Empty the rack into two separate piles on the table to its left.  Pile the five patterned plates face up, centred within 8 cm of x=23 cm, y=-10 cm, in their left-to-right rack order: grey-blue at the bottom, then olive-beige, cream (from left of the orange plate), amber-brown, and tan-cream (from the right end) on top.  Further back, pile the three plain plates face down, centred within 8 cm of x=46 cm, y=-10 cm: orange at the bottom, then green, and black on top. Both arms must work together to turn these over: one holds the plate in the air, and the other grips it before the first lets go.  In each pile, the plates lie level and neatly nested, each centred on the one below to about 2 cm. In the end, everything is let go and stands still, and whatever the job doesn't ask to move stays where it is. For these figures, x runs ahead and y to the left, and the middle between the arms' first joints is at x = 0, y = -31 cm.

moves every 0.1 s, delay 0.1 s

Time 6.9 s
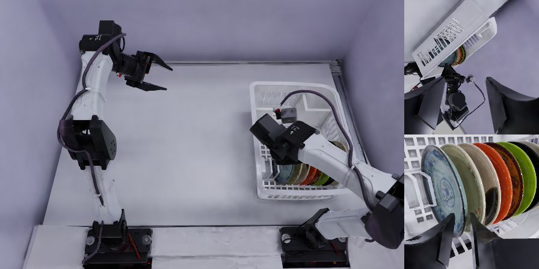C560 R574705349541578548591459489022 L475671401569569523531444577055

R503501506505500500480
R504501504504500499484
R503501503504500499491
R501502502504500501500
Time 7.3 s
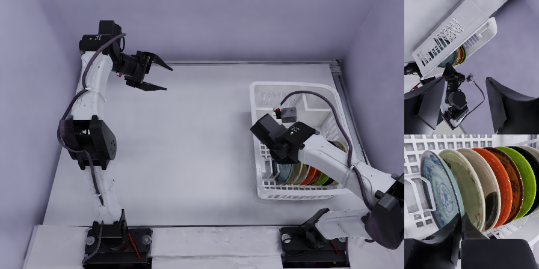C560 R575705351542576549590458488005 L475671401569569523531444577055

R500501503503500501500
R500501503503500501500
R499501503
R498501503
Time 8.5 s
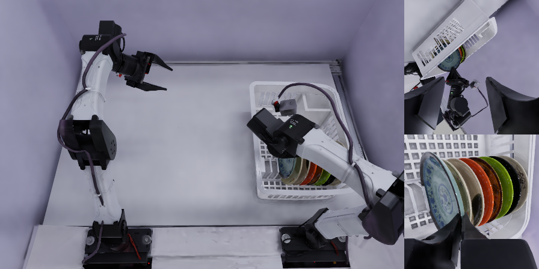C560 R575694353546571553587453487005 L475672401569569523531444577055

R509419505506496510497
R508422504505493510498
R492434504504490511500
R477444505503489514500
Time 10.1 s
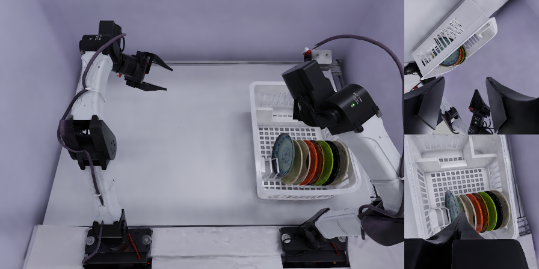C560 R572654363526563573596480483000 L475672401569569523531444577055

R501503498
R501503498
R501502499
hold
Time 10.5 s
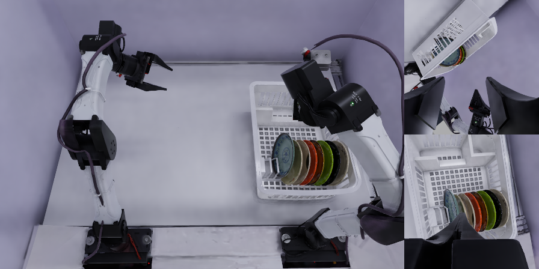C560 R572655362527564572596479483000 L475672401569569523531444577055

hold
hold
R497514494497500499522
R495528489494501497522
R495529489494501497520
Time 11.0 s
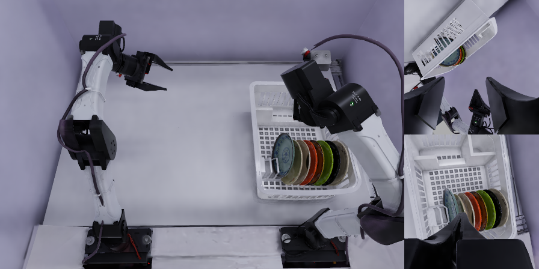C560 R572656362527564572596478483012 L475672401569569523531444577055

R494536486493501497500
R495536485493502497500
R494541484493503497500
R493542483493503497500
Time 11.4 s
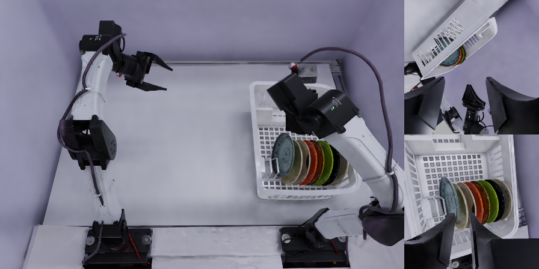C560 R570668358531570565595471486022 L475672401569569523531444577055

R494540484493504497500
R495536486494504497500
R496530488495504497500
R498524491496503498500
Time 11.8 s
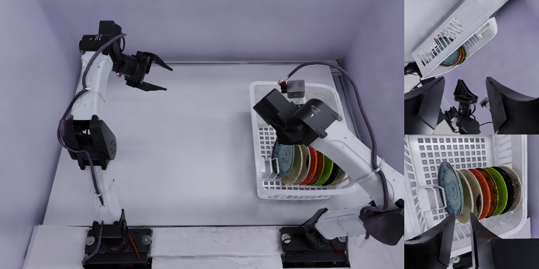C560 R568677354534573560594468486022 L475672401569569523531444577055

R500522494497502498500
R502520496498502498500
R502519497
R501516498
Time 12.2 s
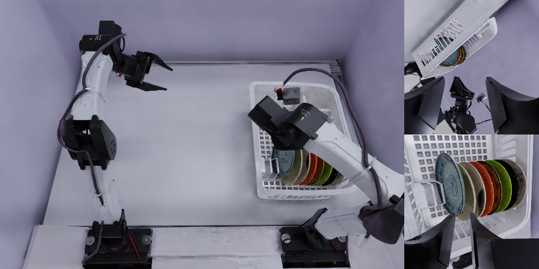C560 R568683352536574557593465486022 L475672401569569523531444577055

R501515499501501500500
R501513499
R501512499501501500500
R501510500
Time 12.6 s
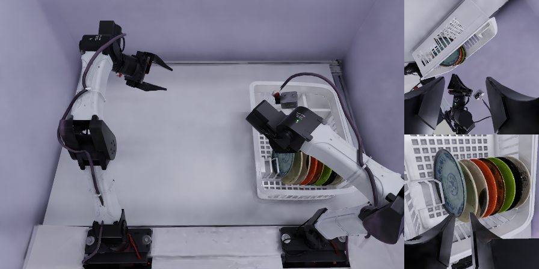C560 R568687352538574555592463487022 L475672401569569523531444577055

R501507500
R501506499
R502504499
R502504499
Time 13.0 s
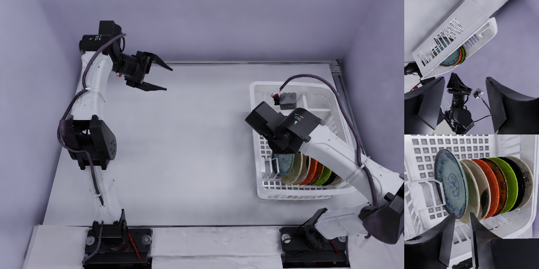C560 R568688352538574555592463487022 L475672401569569523531444577055

R502503499
R502503498
R502502498
hold
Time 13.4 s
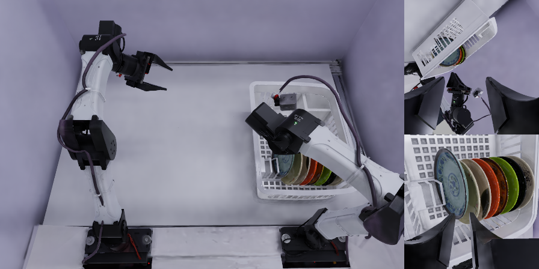C560 R568689352538574555592463486022 L475671401569569523531444577055

hold
hold
hold
hold
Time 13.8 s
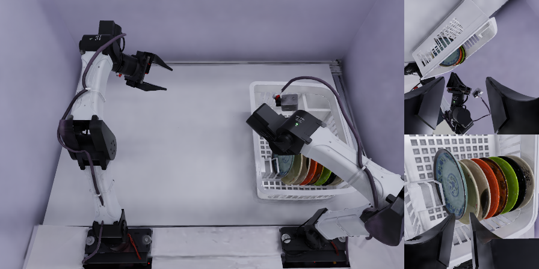C560 R569689352538574556592464485022 L475671401569569523531444577055

R503508502
R507516505501500499500
R509520507
R509519509
R510520512502500498500
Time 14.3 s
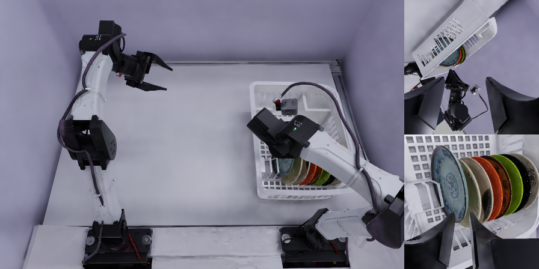C560 R570694352539573556592463485022 L475671401569569523531444577055

R512525513503500497500
R510523512503499497500
R507517511503499497500
R502506510503498499493
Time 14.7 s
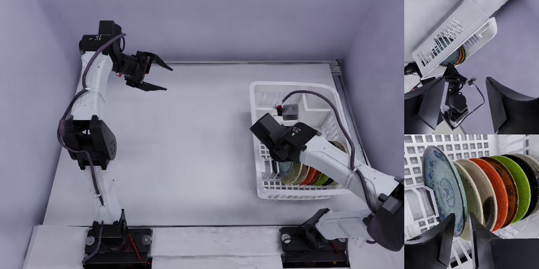C560 R574703353542572555590460483022 L475671401569569523531444577055

R501500509503499500493
R502499506501499500480
R502499504500499499484
R501500503500499500492
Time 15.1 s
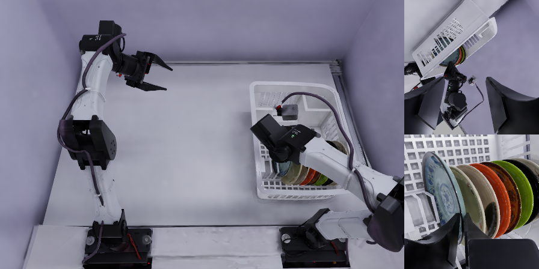C560 R575704355542570558590460482007 L475671401569569523531444577055

R499499503
R499499503
R499499502
hold
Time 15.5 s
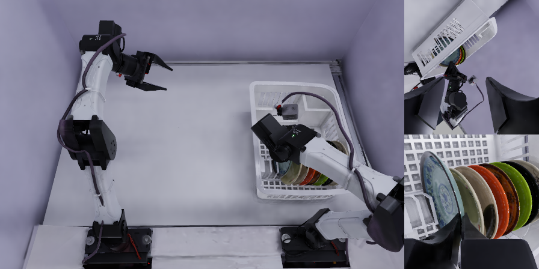C560 R575703356542570558590460482005 L475671401569569523531444577055

hold
R496496500499499497497
R493493500499500494497
R496482500499500492497
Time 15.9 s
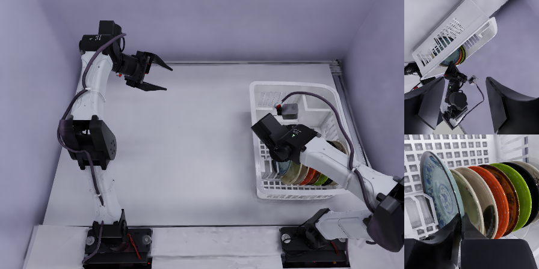C560 R575703356542570558590460483005 L475671401569569523531444577055

R500471500499501491497
R507457499501501494497
R512448499502502496497
R511438499502501500497
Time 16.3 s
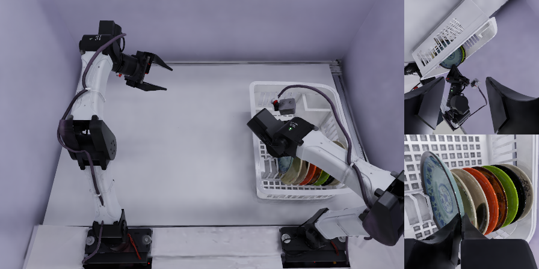C560 R574696356546568557588454485005 L475671401569569523531444577055

R508428500502500504497
R506421502504498507497
R505423500502495508497
R494435500502492510497
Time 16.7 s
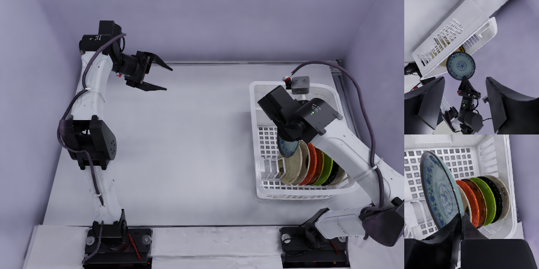C560 R575674360540566563591463480005 L475671401569569523531444577055

R481445501502490513497
R465471500500490514497
R455492500498491514497
R448506498496491514497
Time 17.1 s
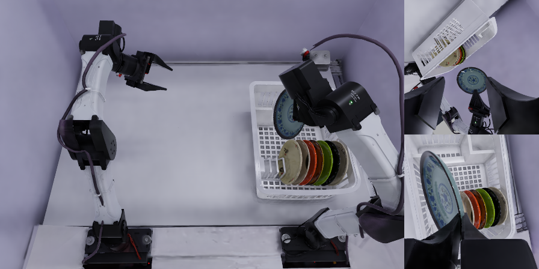C560 R570655362526565571596479484005 L475671401569569523531444577055

R445512496496494516497
R445511497497497517497
R445512497498499519497
R455508499499500516497
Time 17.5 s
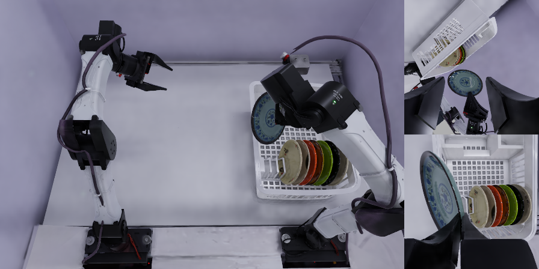C560 R557658360513570570599488493005 L475671401569569523531444577055

R455510500500500517497
R453513499499500516497
R447519497498500517497
R454517498497500514497
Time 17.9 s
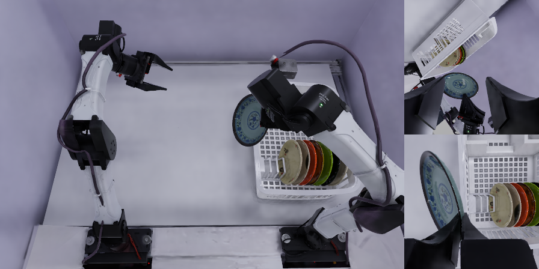C560 R546661359503571570600500495005 L475671401569569523531444577055

R454520498496501514497
R453521498496501514497
R448525495496500515497
R455521496496500513497
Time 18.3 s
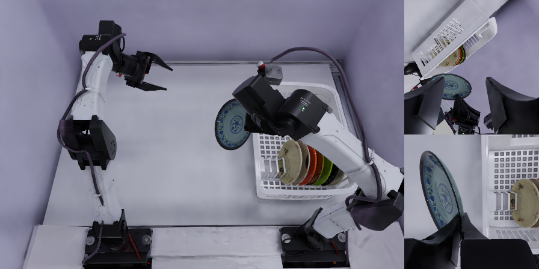C560 R535666358496573568599510495005 L475671401569569523531444577055

R454522496496500514497
R453521496496500515497
R448525494495500516497
R455522495495500514497
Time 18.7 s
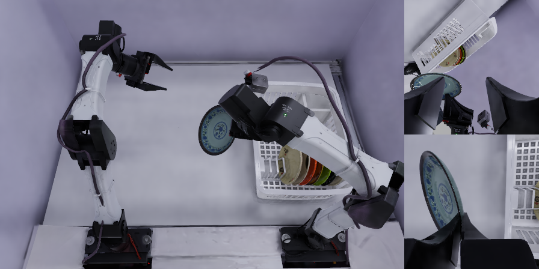C560 R525672356488574566598519496005 L475671401569569523531444577055

R454523495495500514497
R454524494495500515497
R449527492495499516497
R455523493495499514497
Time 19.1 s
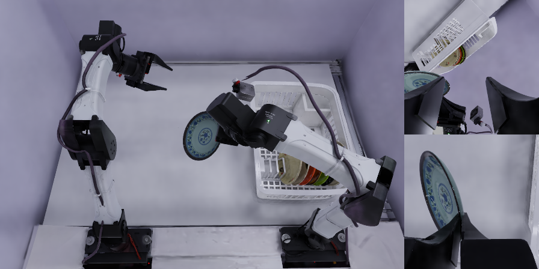C560 R515679355481575563596529496005 L475671401569569523531444577055

R455524493495499515497
R454524494495500516497
R450527492494499517497
R456523492495499515497
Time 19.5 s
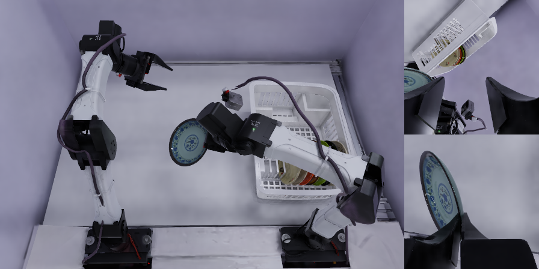C560 R505686353473575560593537495005 L475671401569569523531444577055

R456525492495499516497
R456525492495499517497
R452529491494499518497
R458524492495499516497
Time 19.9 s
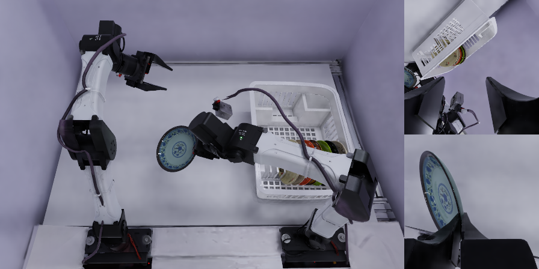C560 R496695352465574557588546494005 L475671401569569523531444577055

R459526492495498517497
R460527492495498518497
R457530492495498520497
R462525492495498518497
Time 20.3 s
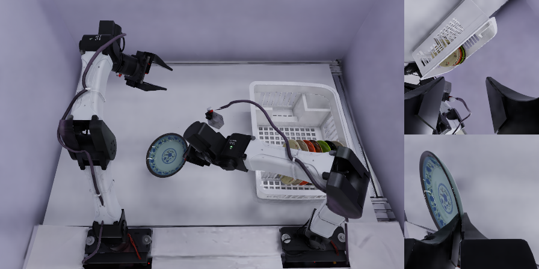C560 R489704351457572554583555493005 L475671401569569523531444577055

R467524492496498518497
R471518493497498518497
R473516494498498518497
R475515495498498516497
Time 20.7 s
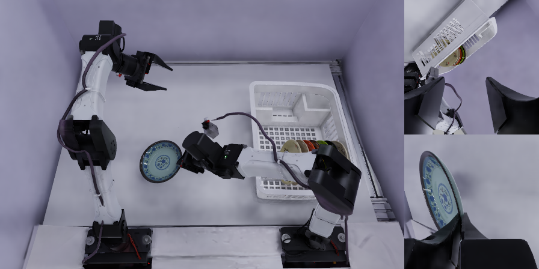C560 R484714349450569552577563491005 L475671401569569523531444577055

R477512495498498514497
R480507496498498513497
R482504496498498511497
R485504496498498509497
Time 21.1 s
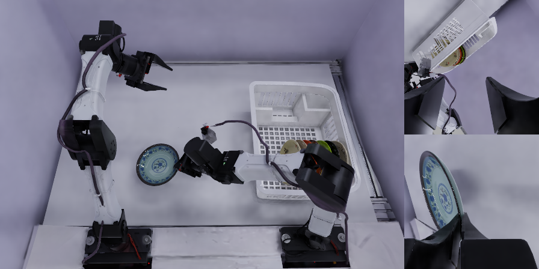C560 R481720349444566551573568492005 L475671401569569523531444577055

R487506496498499507497
R490509496498499506497
R491511496498499505497
R492508496498499504497
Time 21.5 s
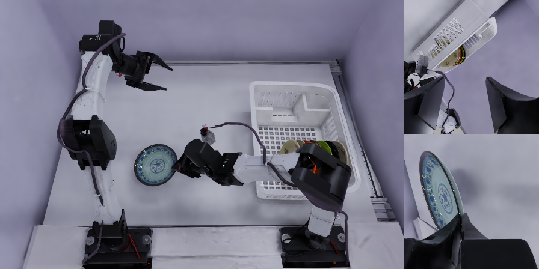C560 R480722349442564551570571492005 L475671401569569523531444577055

R491504496498499504497
R491501496498499505497
R491500496498499505497
R491501496498499505497
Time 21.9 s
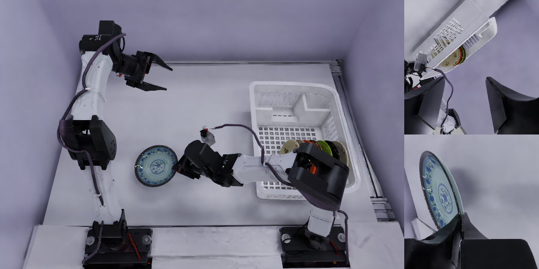C560 R480723349442564551570571492005 L475671401569569523531444577055

R492501496498499504497
R493502495498499503497
R496502496
R497500496
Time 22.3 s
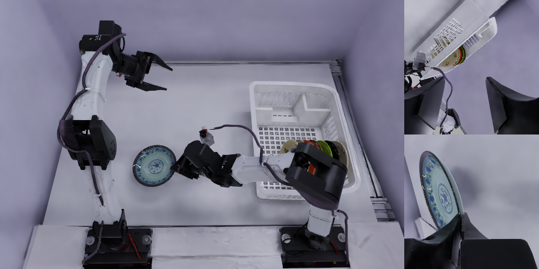C560 R478723349440563550568573491005 L475671401569569523531444577055

R498500497
R499500498
hold
hold
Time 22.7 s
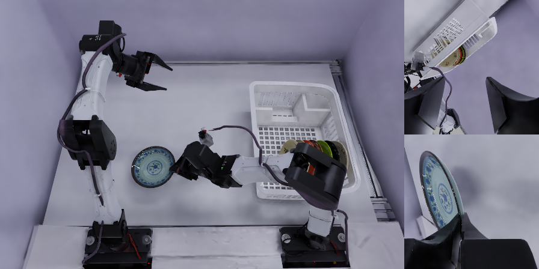C560 R477723348439562549567573491005 L475671401569569523531444577055

hold
R501512499
R502523498
R502531497
R501533498
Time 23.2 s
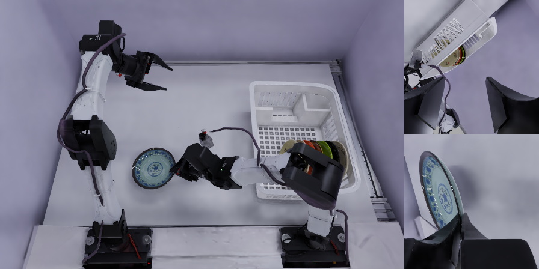C560 R478727347439563549568573491005 L475671401569569523531444577055

R498521500
R496509503502500503497
R495499504502500504514
R497498503502500502506
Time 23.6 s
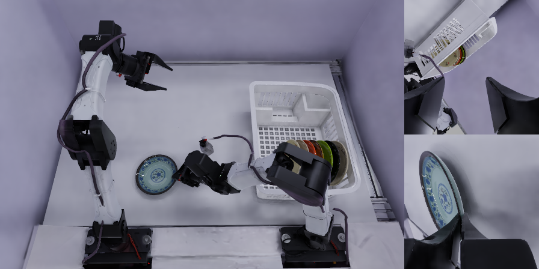C560 R479736346440564548569572490005 L475671401569569523531444577055

R496496503501500501513
R496496502501500500505
R502492501501500499510
R507487500501500499505
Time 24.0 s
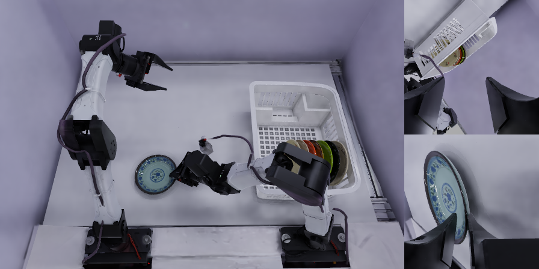C560 R478735347439562549567574491018 L475671401569569523531444577055

R517480499
R526473498
R534457498501501492500
R537446499501501485500
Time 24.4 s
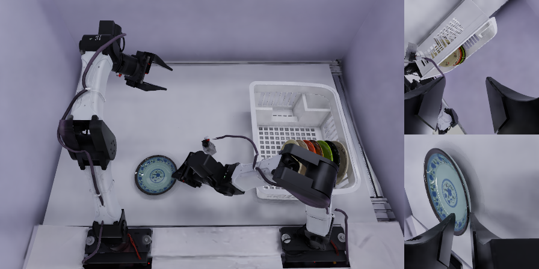C560 R481732345438562548567574491022 L475671401569569523531444577055

R548443501501502477500
R559445503502503470500
R573454503501503465500
R585464500501503461500
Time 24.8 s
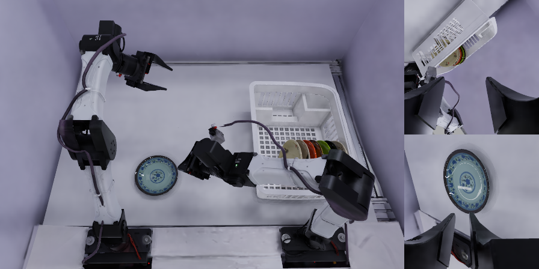C560 R489711345445567550574567492022 L475671401569569523531444577055

R572484499499503467500
R576485497499502466500
R580482496500502466500
R580476498501502467500
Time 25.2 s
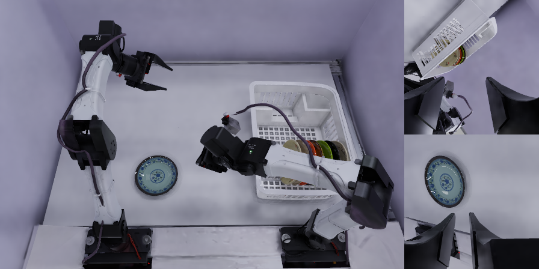C560 R504703345464578551587547490022 L475671401569569523531444577055

R578470499502502471500
R575471499502502473500
R562481498501501476500
R561484498501501476500
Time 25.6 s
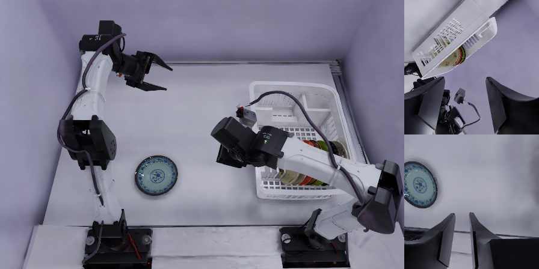C560 R520695345480583552595530488022 L475671401569569523531444577055

R562483498501500476500
R567478499502501476500
R558478500503501480500
R560478499503501480500
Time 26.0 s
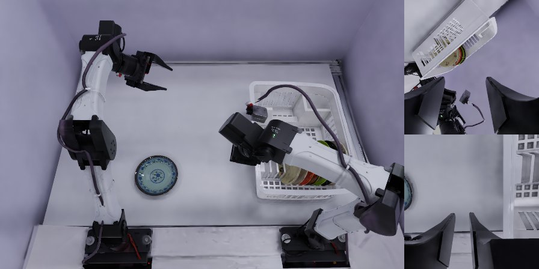C560 R531693345494585552598515487022 L475671401569569523531444577055

R562481498502500478500
R568481499502501476500
R559481499502500479500
R560483499502500479500
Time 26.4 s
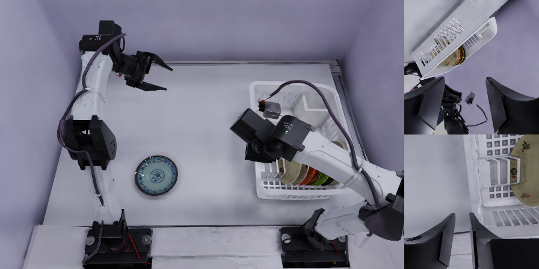C560 R543690345506585553599502486022 L475671401569569523531444577055

R562486499502500478500
R569488499502500475500
R560491497501500477500
R557500495499499477500
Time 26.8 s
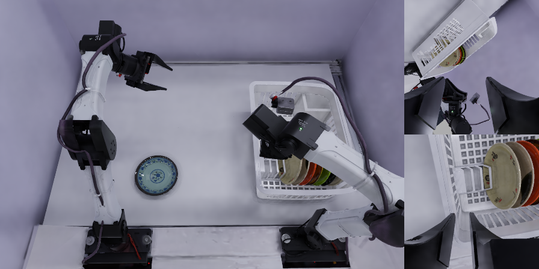C560 R555687347515582555598492485022 L475671401569569523531444577055

R552506496499499477500
R551510496498500478500
R545506498500500480500
R537501500501500484500
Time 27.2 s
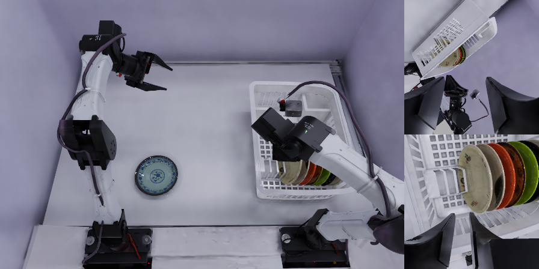C560 R566690347527580554596478485022 L475671401569569523531444577055

R530498500502499486500
R526499500501500488500
R523500500501500490500
R523502500501501491500
